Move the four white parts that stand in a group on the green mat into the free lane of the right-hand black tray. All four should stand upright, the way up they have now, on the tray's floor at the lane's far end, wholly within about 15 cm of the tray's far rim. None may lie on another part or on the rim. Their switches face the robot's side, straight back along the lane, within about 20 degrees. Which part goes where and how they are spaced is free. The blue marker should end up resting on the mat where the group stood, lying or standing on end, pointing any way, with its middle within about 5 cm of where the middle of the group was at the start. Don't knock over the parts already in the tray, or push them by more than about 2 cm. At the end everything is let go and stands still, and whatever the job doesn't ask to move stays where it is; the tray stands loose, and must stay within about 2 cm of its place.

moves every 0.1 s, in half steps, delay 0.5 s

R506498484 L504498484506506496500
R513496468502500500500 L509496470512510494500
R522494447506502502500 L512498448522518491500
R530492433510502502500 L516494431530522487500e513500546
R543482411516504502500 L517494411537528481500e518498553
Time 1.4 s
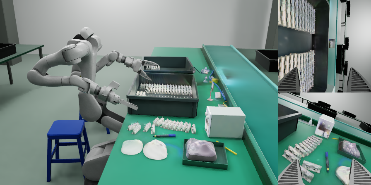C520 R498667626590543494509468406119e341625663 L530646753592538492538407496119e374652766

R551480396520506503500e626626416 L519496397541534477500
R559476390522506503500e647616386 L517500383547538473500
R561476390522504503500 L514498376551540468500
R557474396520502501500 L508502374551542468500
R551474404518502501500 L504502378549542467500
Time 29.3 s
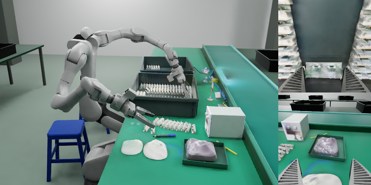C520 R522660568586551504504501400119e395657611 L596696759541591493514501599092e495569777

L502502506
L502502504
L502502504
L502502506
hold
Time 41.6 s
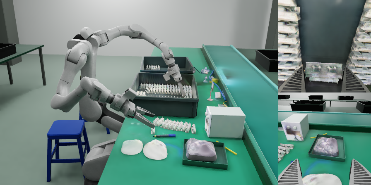C520 R522660568586551504504501400119e395657611 L588694760541591495508501600092e491563784

hold
hold
hold
hold
hold
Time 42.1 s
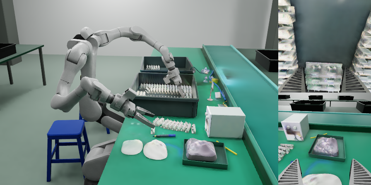C520 R522660568586551504504501400119e395657611 L589699760541591496508501600092e492566782

hold
hold
hold
L500500500500500500514
L500500500500500500510
L500500500500500500506
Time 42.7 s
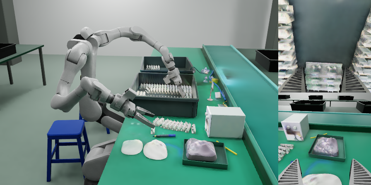C520 R522660568586551504504501400119e395657611 L589699760541591496508501600092e492567782

hold
hold
hold
L498484500
L496466500
L494440504500498500519
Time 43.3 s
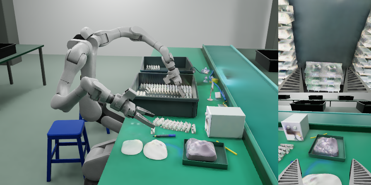C520 R522660568586551504504501400119e395657611 L589699760541591496508501600101e492566783

L490424502500498500519
L479408477500498500510
L469400453
L457418413
L449438389
L444454376
L444460372e501482480
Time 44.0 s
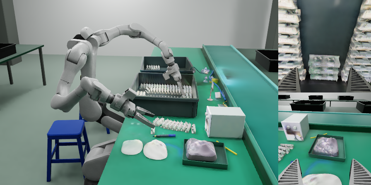C520 R522660568586551504504501400119e395657611 L587688760541591497509500600118e489560785

L442466372e507488472
L436478374
L434482374
L434482372
L434484372500502502500
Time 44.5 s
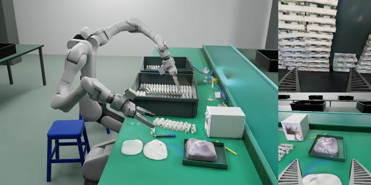C520 R522660568586551504504501400119e395657611 L575672736542591497508500600118e485549784

L434488372
L432492372
L430496372
L430498374
L430500374e478486383
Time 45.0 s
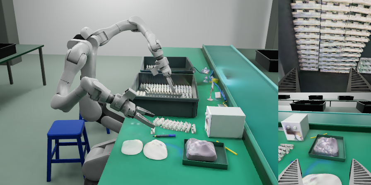C520 R522660568586551504504501400119e395657611 L560665704542591496508500600118e488546771

L428506374e466486377
L436502372
L434520376
L435542388
L441562406500502502500e461542401
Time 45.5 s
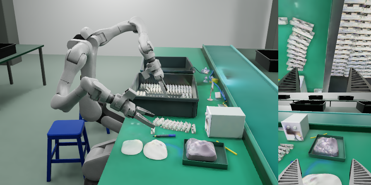C520 R522660568586551504504501400119e395657611 L543663672541591496508501600118e489546749

L448572422e461546413
L462568441
L467570453
L477564469
L483558474
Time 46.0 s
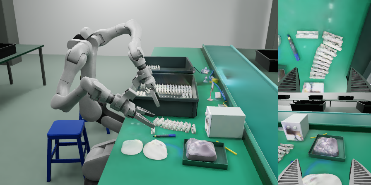C520 R522660568586551504504501400119e395657611 L529669642542591496509501600118e482550721

L489544482
L490536490
L492520496
L494508500
hold
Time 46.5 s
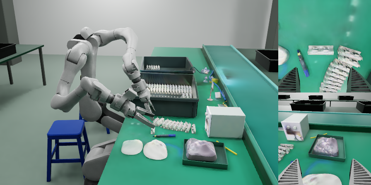C520 R522660568586551504504501400119e395657611 L522685630542591496509501600118e476562707

hold
hold
L504510498500502500495
L506522496500506500495
L506532498500508502492
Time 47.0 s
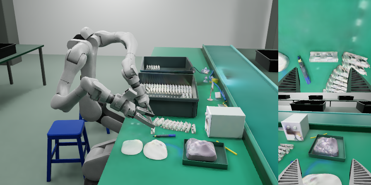C520 R522660568586551504504501400119e395657611 L520691628541591495510501600118e477569705

L506534498500508502492
L506528498500504500494
L504524498
L500516500
L498506500
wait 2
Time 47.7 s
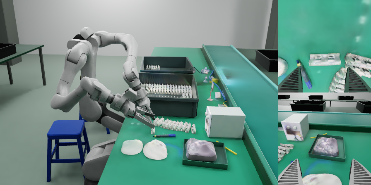C520 R522660568586551504504501400119e395657611 L522696627541591493514501599106e477572705

hold
L500512500500500502495
L500524498500500502495
L498530500
L494532500
L496524502
L494518504
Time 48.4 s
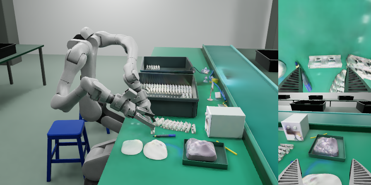C520 R522660568586551504504501400119e395657611 L523699627541591493514501599104e478576705

L500508506500500500495
L504504508500500498495
L504496504500500498492e510508510
L504486502500500500492e510504512
L498482504500498502492
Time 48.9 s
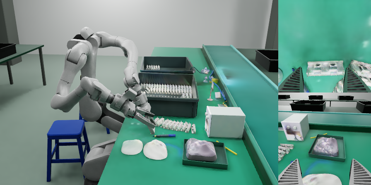C520 R522660568586551504504501400119e395657611 L522705627540591493515501599100e478581705

L500472504500500500492
L502468502500500500495
L502470504500498500495
L500484504500498502506
L500494502
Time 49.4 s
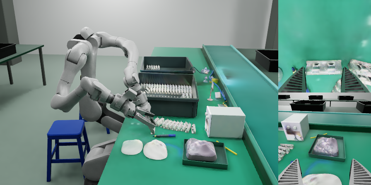C520 R522660568586551504504501400119e395657611 L522704628541591493515501599088e480581707

hold
hold
hold
hold
hold
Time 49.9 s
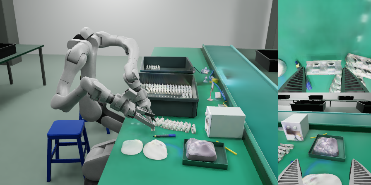C520 R522660568586551504504501400119e395657611 L523698628541591493515501599087e481578708

hold
L502484506
L504470512
L509448520
L513432524
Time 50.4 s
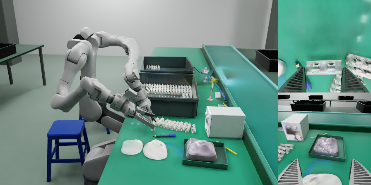C520 R522660568586551504504501400119e395657611 L523698628541591493514501599087e481577708

L521410535
L525398545e505404546
L536394565e502390560
L550386579500502494500
L557406598
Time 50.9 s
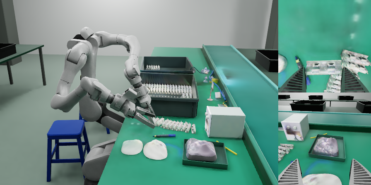C520 R522660568586551504504501400119e395657611 L523690630540592493515501599087e483572713

L557426612e495416598
L560454624500502500500e491426596
L564464624
L562484628
L562496628
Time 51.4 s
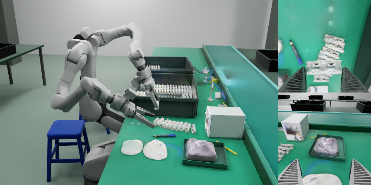C520 R522660568586551504504501400119e395657611 L530666645540591493515501599087e486551728

L560504628
L558506628
L556510628498502500500
L556512628
L554516628
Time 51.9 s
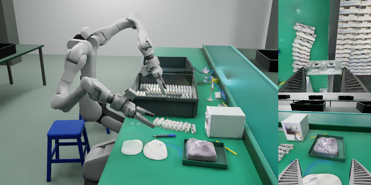C520 R522660568586551504504501400119e395657611 L544659677540591493516500599087e485539753

L558518628
L556522630500500498500
L554524630
L552528628
L552530628
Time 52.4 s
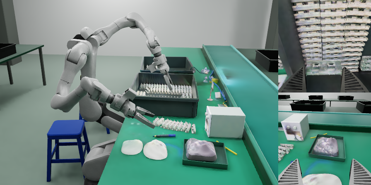C520 R522660568586551504504501400119e395657611 L558662709540591492518501598087e483540775

L546544621
L541552609500500502500e507546526
L528572579e516552516
L516592554
L509592526
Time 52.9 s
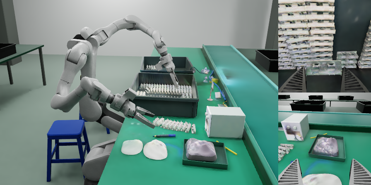C520 R522660568586551504504501400119e395657611 L572667741541591492518501598087e481546789

L506584512
L502570502
L500560502
L500544502
L500534502
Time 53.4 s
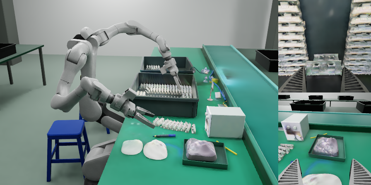C520 R522660568586551504504501400119e395657611 L581682761540591491518501598087e483556793

L500522500
L500516500
L500510502
L500506502
L500504502
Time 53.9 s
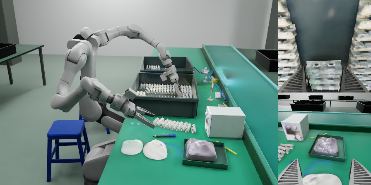C520 R522660568586551504504501400119e395657611 L582695761540591491517502598087e487563791

L500504502
L500504502
hold
hold
hold
hold
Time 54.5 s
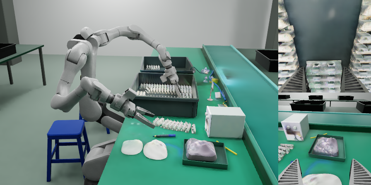C520 R522660568586551504504501400119e395657611 L582697761540591492518501598087e488564790

R502506514502500502460 L500500500500502500515
R505514528502500504460 L500500500500502500515
R510522550500498506475 L498482500500500500510
R510526560500498510500 L496466502
R510532576500498514500 L490440502
R515538588499498518500 L484424500
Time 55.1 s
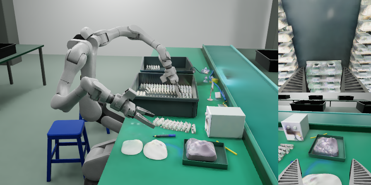C520 R522661568585552504504501400109e396657612 L582698761540591492518501598089e488564790

R515544592499496520500 L476408503
R511552588497498526500e499444402 L468398503
R504572582497498528500e509448414 L464404503
R501590588497498530500e524462437 L462414503
R498590570497498526500e519474459 L464430505
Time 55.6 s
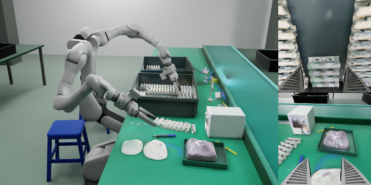C520 R524668584580559506506503400075e398658613 L581690762540591492519500598100e485560793

R502578552497498518500e513484476 L468438503
R507550522496500506500 L474454501e469496527
R508538516 L480462501e475500523
R502534510e479482481 L486484498
R500526510e479472471 L494494496
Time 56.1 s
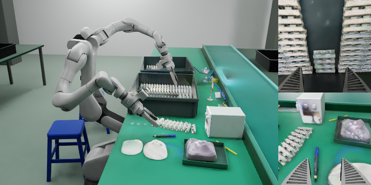C520 R527681603570571509508504400075e398652602 L572669763540591492519500598100e475550801

R496516502 L498496496
R496508500 L498496496
R498504500 L498496496
L498498498
hold
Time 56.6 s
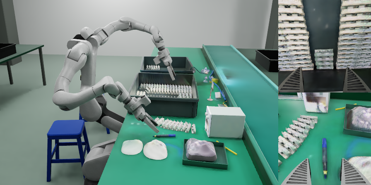C520 R529693610567574508508503400075e397650599 L568661764540591492519500598100e468548806

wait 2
R514508504500498502495
R530512505500496502495
R548510501500496498493
R558514496498496498493e537478471
R548518497498498498493e529480475
R538516489498500496493
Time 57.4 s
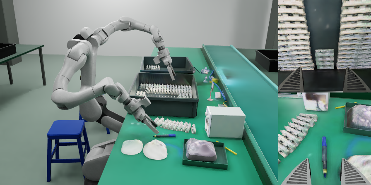C520 R528695610566575508509503400074e396647597 L567661763540591492519501598100e468548806

R524516495500500498493
R516512496500500498493
R512506496498500498493
R506504498498500500493
R504500496500500500493
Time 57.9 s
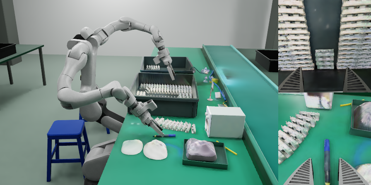C520 R537701612565575510512504401060e403645593 L567661763540591492519501598100e468548806

R504498494500500498493
R504498496498500498493
R502496494498502500493
R502496496498500500493
R502496504500500500493
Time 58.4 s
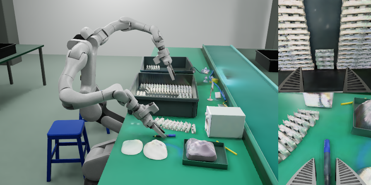C520 R540705612565575511512504401046e404645593 L567661763540591492519501598100e468548806

R502496500500500498493
R500498500500500500493
R500500498500500500493
R500500498500500500493
R500500498500500500493
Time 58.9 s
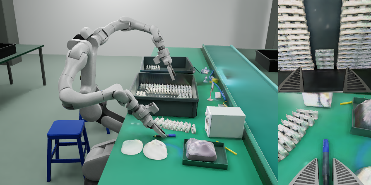C520 R540705611565575510512503401032e404645593 L567661763540591492519501598100e468548806

R502500498500500500493
R502500500500500500493
R500500500500500500493
R500500500500500500495
R500500500500500500495
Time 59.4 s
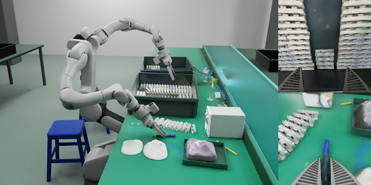C520 R540705611565575510512503401018e404645593 L567661763540591492519501598100e468548806

R500494500500500500507
R500486500
R500474500
R500466500
R500466500
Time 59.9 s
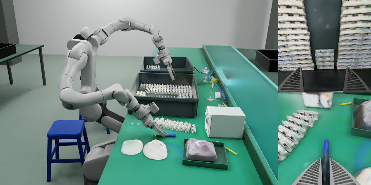C520 R540704611565575510512503401015e405645593 L567661763540591492519501598100e468548806

R500470502
R500482502
R502492502e500490490
Re500492492
hold
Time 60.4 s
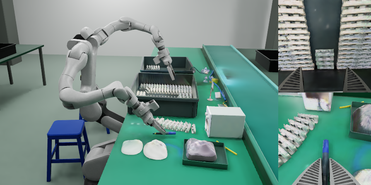C520 R540700611565575510512503401015e406645593 L567661763540591492519501598100e468548806

R498504500
R498504500
R498504500
hold
hold
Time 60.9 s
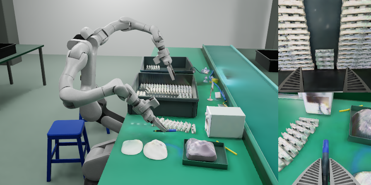C520 R540696611566575510512503401015e407644591 L567661763540591492519501598100e468548806

hold
R488492506
R478484515
R463474527
R451472533e466490493
R433480546e450488494
R423484550
R416496559
R414502559
R420516554e423494520
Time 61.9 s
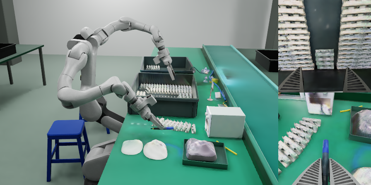C520 R535692614566575510512503401015e403644592 L567661763540591492519501598100e468548806

R427528550e423490522
R445540534
R457548531
R473544519
R482538515
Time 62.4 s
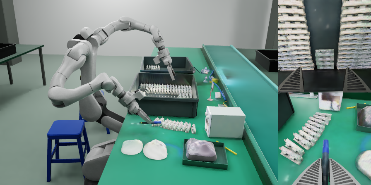C520 R517690627566575510512503401015e388643595 L567661763540591492519501598100e468548806

R490530506
R494522502
R498514502
R498508502
hold
